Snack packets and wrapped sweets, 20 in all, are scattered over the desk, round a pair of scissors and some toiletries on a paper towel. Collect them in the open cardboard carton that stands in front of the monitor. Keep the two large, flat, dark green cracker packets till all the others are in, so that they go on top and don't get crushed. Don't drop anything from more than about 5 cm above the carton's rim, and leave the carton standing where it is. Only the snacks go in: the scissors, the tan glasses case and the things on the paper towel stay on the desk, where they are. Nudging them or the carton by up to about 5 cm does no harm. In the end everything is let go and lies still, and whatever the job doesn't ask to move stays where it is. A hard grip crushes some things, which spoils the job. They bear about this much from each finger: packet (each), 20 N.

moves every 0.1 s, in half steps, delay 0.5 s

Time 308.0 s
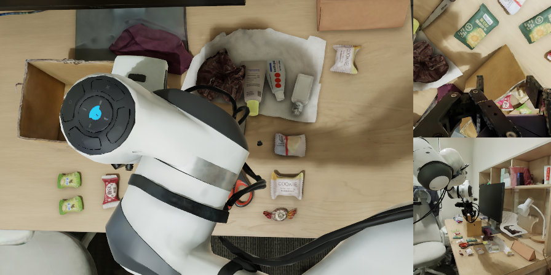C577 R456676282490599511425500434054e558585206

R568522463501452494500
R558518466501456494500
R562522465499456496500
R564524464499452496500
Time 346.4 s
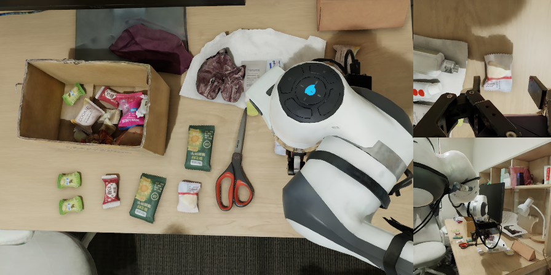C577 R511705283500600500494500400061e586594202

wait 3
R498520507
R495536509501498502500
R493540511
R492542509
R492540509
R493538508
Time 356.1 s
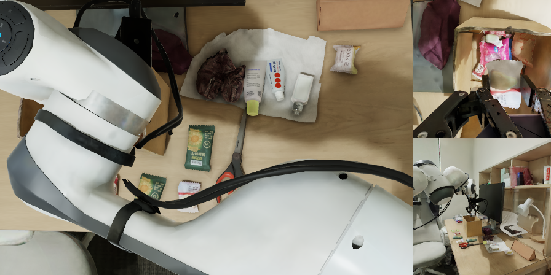C577 R433671300491599512497511401042e530601213

R509540511497506500500
R506538508497506500500
R504528505
R498512501
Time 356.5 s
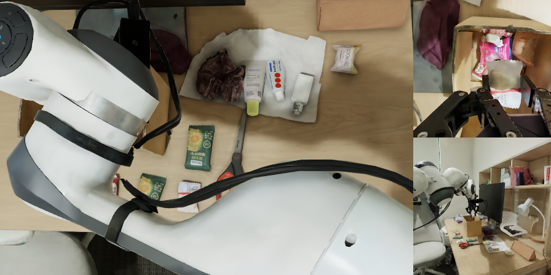C577 R433671300491599512497512401042e530602213

R494498499
R494490499
R496488498
R500492497
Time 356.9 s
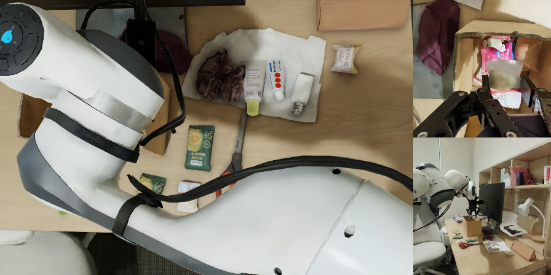C577 R435677301493599511495511401042e530604214

R503498497
R506500498
R506500498
R506500498
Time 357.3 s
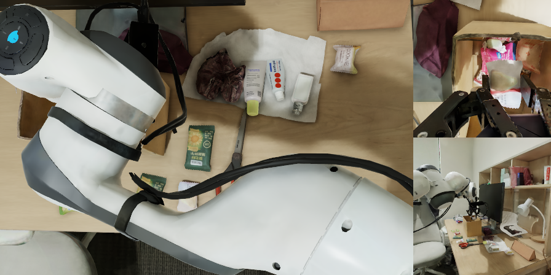C577 R434677301492599511494511401042e529605215

R506500498
R506500498
R506500498
R506500498
R506500498
R503500497
R502500496
R502500496
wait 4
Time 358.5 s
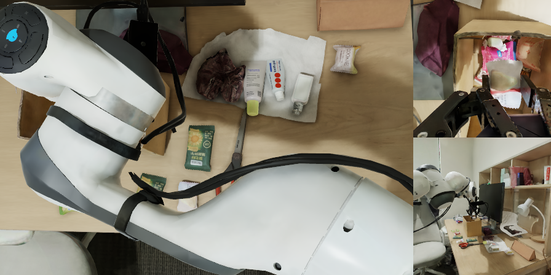C577 R434677301492599511494511401042e530605214

hold
hold
hold
hold
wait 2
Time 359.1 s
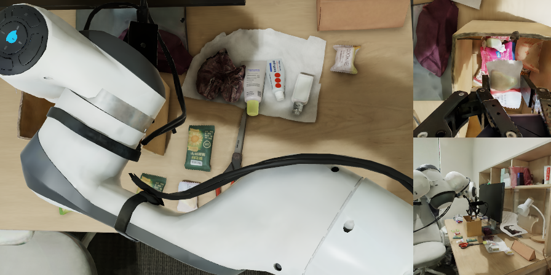C577 R434677301492599511494511401042e530605214

R500500500500500500519
R500500500500500500519
R505488491498508501516
R511478481498518501506
R519474467494532502500
R525474451493542503500
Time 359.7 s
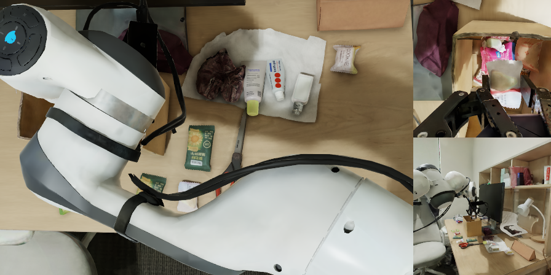C577 R434676301492599511495511401045e530604214

R529480441491548505500
R533486432491550505500
R533492430491550505500
R530496429494552505500
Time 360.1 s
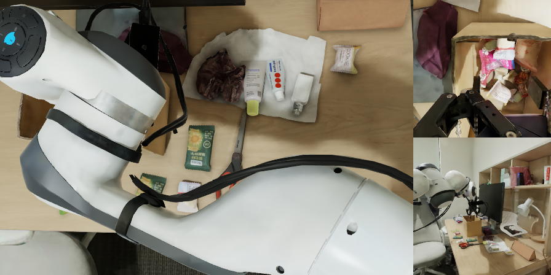C577 R435675300493599512487511401061e532602214

R526496433495552507500
R521496434495552507500
R521498437496552508500
R518500439496552508500
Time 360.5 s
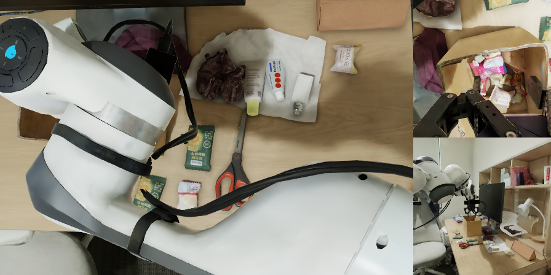C577 R441673292496600509463506407060e538596213

R514508445496552508500
R511516450498552507500
R505524458498552507500
R501532463499552508500
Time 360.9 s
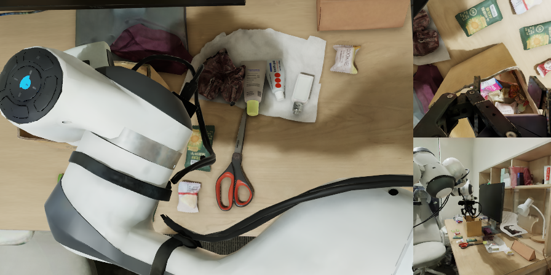C577 R447675283498600506440504420060e545591211

R501536469499552508500
R500538472501554507500
R500536472499554506500
R499534473499554506500
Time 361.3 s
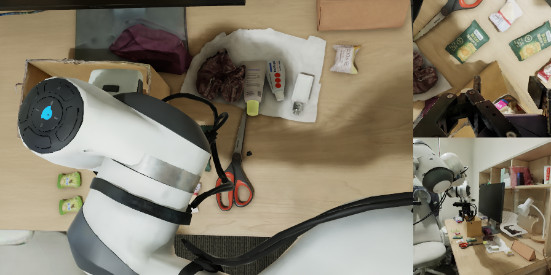C577 R451679275500600503421502439060e550587209

R496532473499552506500
R496532473502552506500
R494532474502552506500
R493530475501550504500
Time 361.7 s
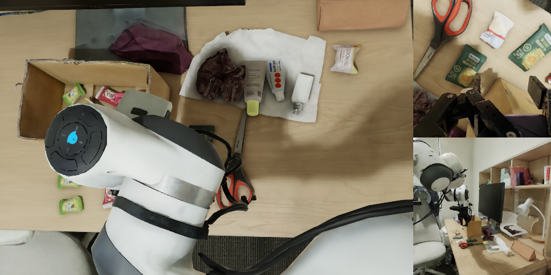C577 R455689268501600501406501466060e551586208

R486516483502536506500
R482510487504524505500
R478506489505514506500
R477506490505508506500
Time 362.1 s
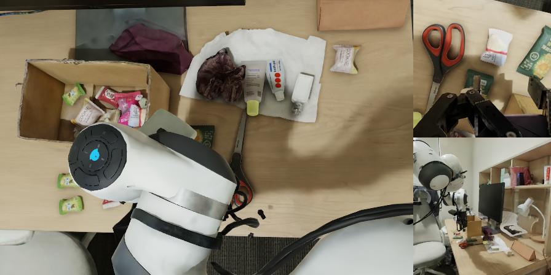C577 R458696264502600499401502489060e552585207

R477504493505506506500
R475500497505504506500
R472498500506502508500
R470498501508500507500
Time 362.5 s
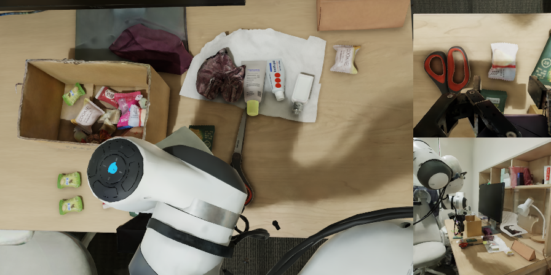C577 R461702260503600497400503505060e552585207

R472498500508498507500
R473498501508498507500
R471492505508498507500
R469488509508498507500
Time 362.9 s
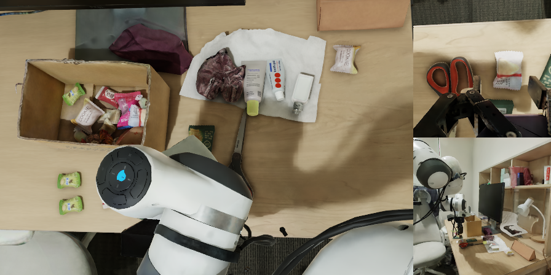C577 R462705258503600496400503509060e552585207

R468484511508498507500
R466484512508498507500
R466484512508498507500
R466484512508498507500
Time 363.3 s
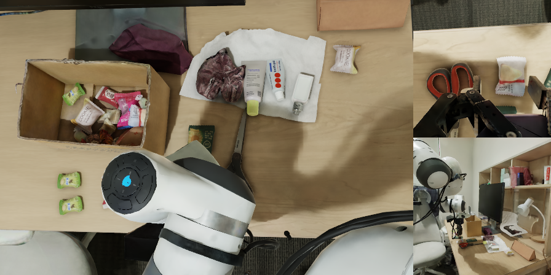C577 R463707256503600496400503509060e553585207

R472486510507498505500
R481490508
R491496508
R498500507
R501502504
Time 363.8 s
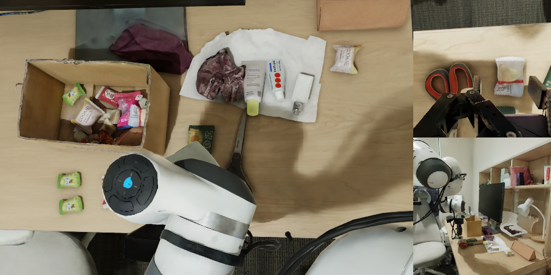C577 R461706257501600498400501509060e552584207

R500502503
hold
hold
hold
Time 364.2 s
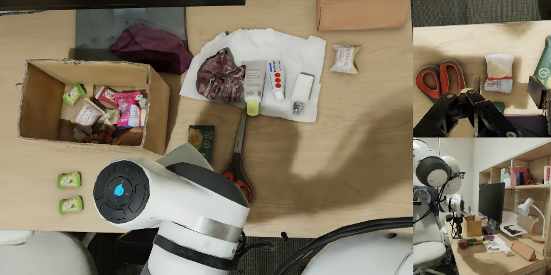C577 R459705257500600500400500508060e551583206

hold
R494522502
R491536505501500502500
R489542506
R487546503
R488544502
R490540500
R490534500
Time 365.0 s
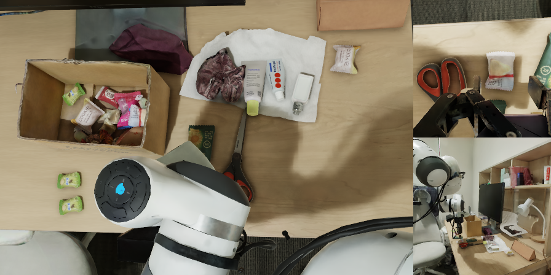C577 R459707259501600501400501508060e550584207

R492530499
R492522499
R492522499
R493522498
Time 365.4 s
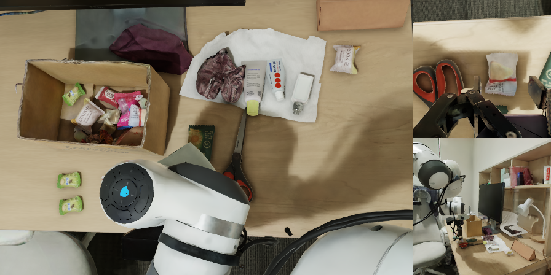C577 R459711259501600502400501508060e549586208

R496522495497500503500
R498520494
R498516494
R496512495
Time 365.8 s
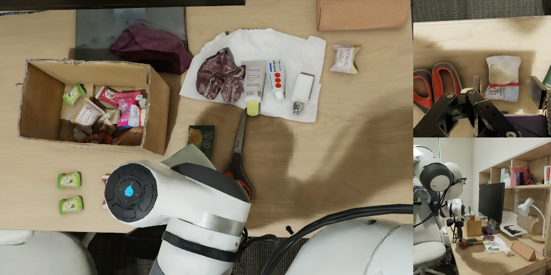C577 R459714259501600501400501508060e548588209

R493510495
R493508495
R493508495
R495508497
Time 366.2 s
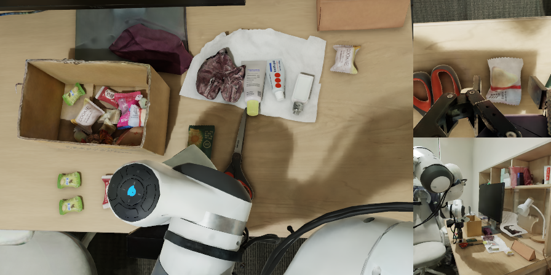C577 R459716259501600501400501508060e548589210

R497506497
R497504500
hold
hold
hold
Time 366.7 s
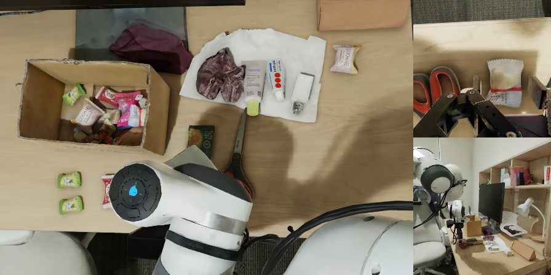C577 R459716258500600501400500508060e549589210

hold
hold
hold
hold
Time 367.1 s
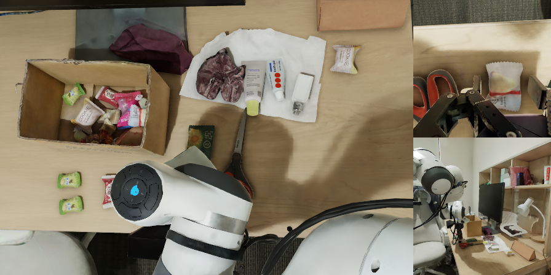C577 R458717258500600500400500508060e549590211

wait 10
R503500497499500498481
R503500497499500498481
R503500497499500498484
R503500497499500498494
hold
hold
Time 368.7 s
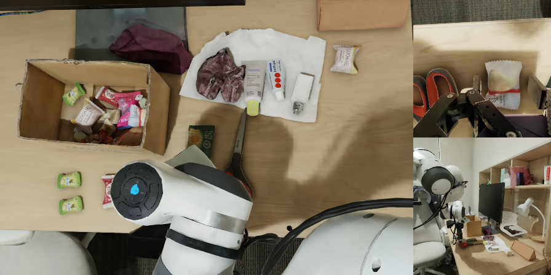C577 R458717259499600500400499508057e549590211

R502486499
R502474499
R497442503
R494416505
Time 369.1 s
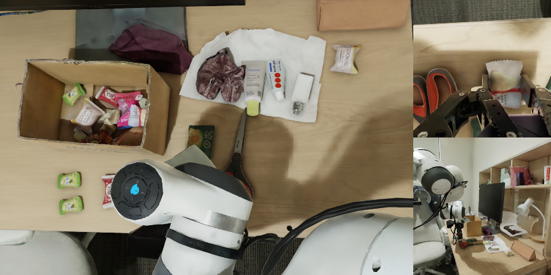C577 R458717258499600500400499508041e549590211

R487384513504500502500
R484360521508498504500
R482348525511496504500
R484346525513496503500
R486356524513496503500
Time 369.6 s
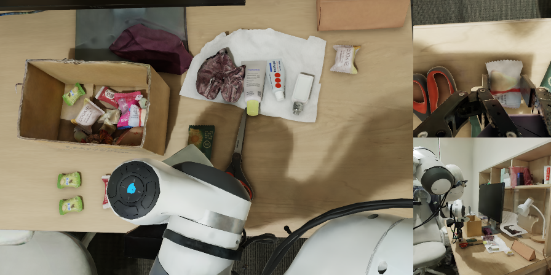C577 R457712258498600499400498509041e550588209

R484366525513496503500
R477396532510496502500
R467422539510496502500
R451452547508496504500
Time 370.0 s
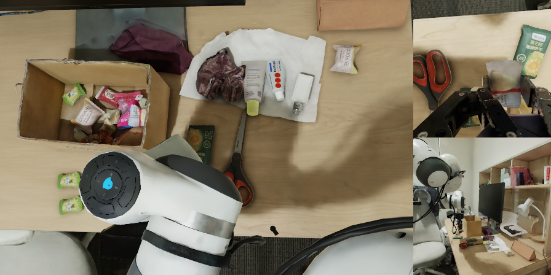C577 R452692262494600504401493510041e552581205

R434470556507496505500
R425480560505496503500
R417490567505496503500
R414496572507496505500
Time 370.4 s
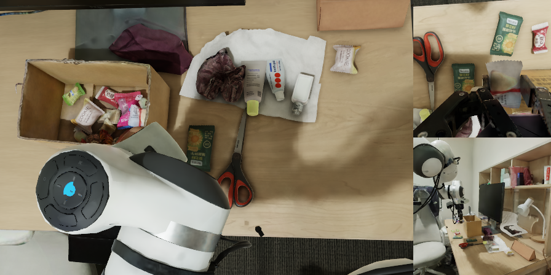C577 R447674266490599511401489509041e551575200

R412500576507496505500
R436504561504496505500
R436506561505496503500
R433506567505496503500
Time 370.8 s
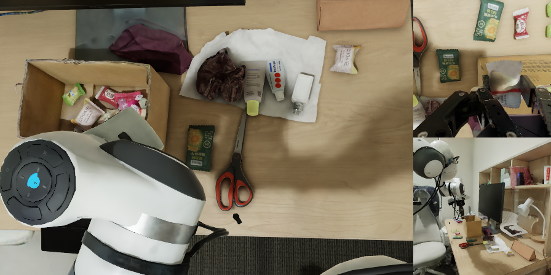C577 R437669272487598514401486509041e545578202

R424504574508496504500
R438506560504496502500
R436510557504496502500
R438512557506496501500
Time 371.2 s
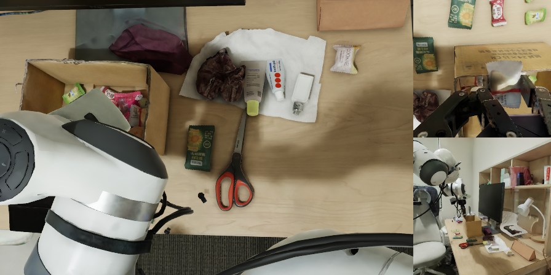C577 R428669278484597517402483509041e538583205

R440514559507496502500
R454514548506496501500
R461524541
R472528538
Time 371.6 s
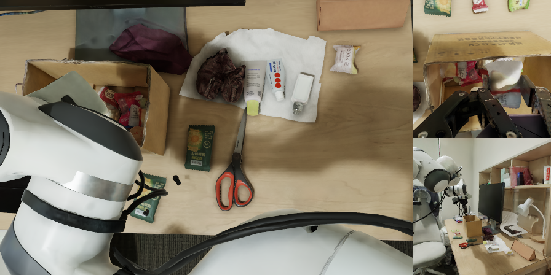C577 R419668285482596519402480508041e531589208

R476530534504496499500
R478530530
R480526526504496499500
R482524525504496499500
